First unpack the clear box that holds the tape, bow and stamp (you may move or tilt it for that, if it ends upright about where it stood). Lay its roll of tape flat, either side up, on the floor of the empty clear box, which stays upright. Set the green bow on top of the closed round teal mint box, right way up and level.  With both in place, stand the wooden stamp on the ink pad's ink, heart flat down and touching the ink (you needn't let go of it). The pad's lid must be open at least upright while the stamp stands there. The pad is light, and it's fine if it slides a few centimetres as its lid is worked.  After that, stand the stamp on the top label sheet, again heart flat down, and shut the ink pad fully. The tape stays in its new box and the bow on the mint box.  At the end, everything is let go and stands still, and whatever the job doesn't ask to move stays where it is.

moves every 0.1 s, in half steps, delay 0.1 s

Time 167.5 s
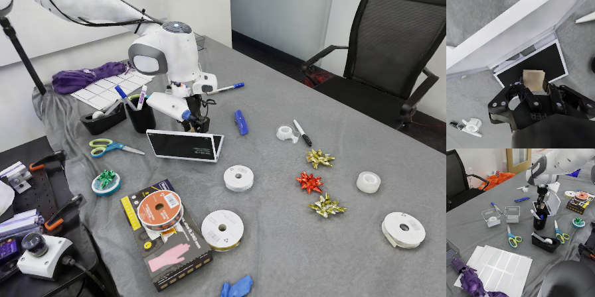C542 R465651428499600500425499566051e361528432

R513522496
R516518497
R516514497
R516512497
R516512499
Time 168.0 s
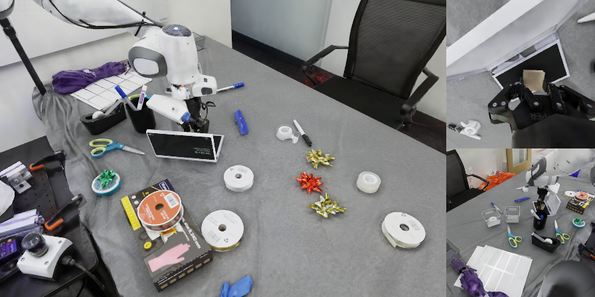C542 R464653428499600500425499566051e361529432

R516512499
R516512499
R513510500
R508508499
R504508501
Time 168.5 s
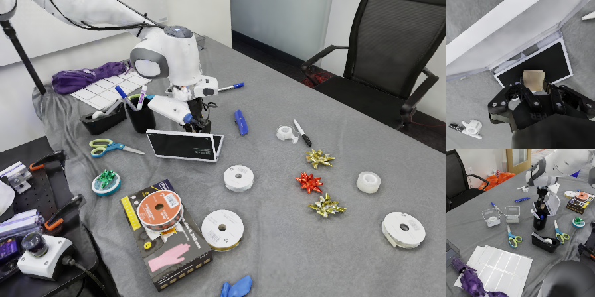C542 R466653427500600500425500566051e362530432

R502508499
R500508500
R499508498
R499508498
R499508498
R497508499
R497508499
R497508499
R497508499
R497476499
R497446499
R484420522
R469400546499498503490
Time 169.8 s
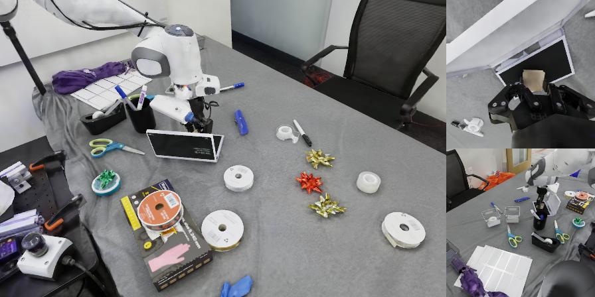C542 R469651428502600500425501566051e361530433

R447404570499496504490
R433416583500498506490
R426428581500498506490
R440448549498502507490
R442450542498502507490
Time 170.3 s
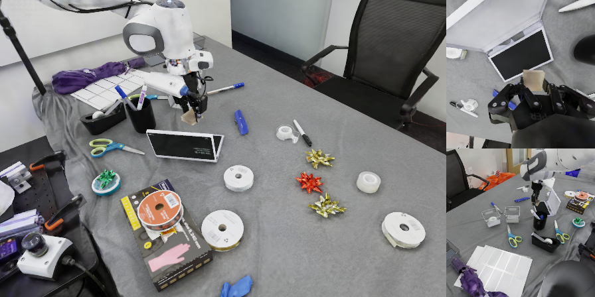C542 R463639443503600501422502562051e352526433

R442448542498502507490
R438442554498502507490
R447448543498502507490
R445448550498502507490
R441448551498502507490
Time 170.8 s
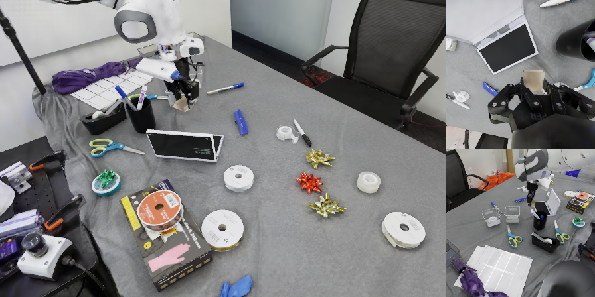C542 R457634454503600501421502561051e346524433

R437444558498502507490
R447450543496502508490
R441454545496502508490e463478489
R437460546496502508490
R431462554496502508490
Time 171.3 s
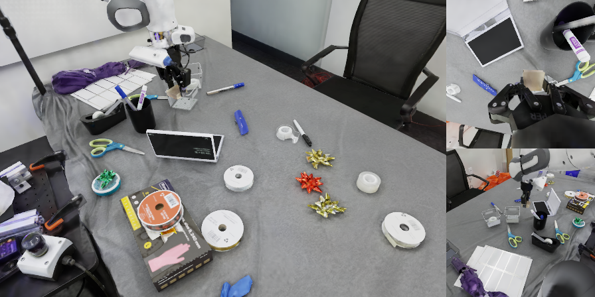C542 R450630464502600502420501560051e341522433

R443466538496502506490
R438472537495502504490
R432478537495502504490
R423482542495500504490
R436482529495502504490
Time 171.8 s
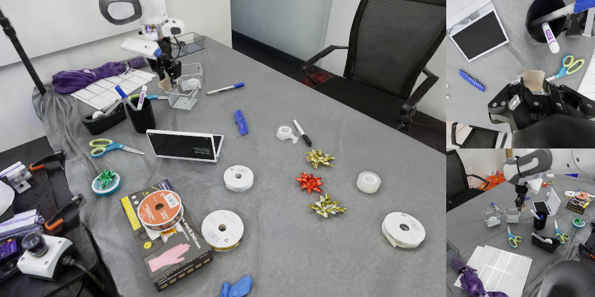C542 R440628477502600503419500558051e334522432

R432490531493502504490
R430498531493502504490
R423504536493502504490
R439502524492502502490
R435502527494502502490
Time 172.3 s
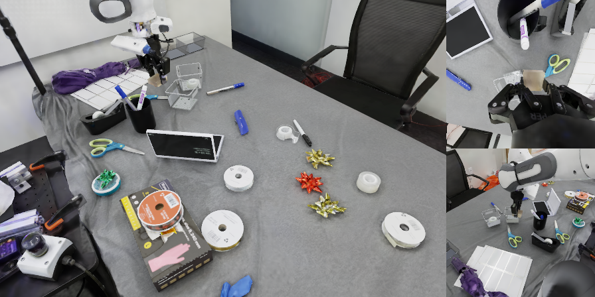C542 R428630486500600502418499557051e328523432

R435504532494502500490
R427506541
R442502529
R441504532496502499490
R440506534
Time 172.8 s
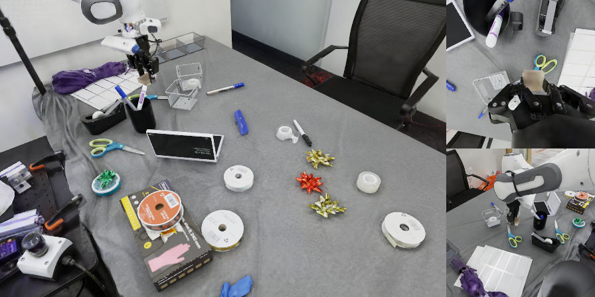C542 R418632493499600501417499556051e324524432

R432508543497500499490
R448504534
R445504537
R442506542
R435508551499502498490
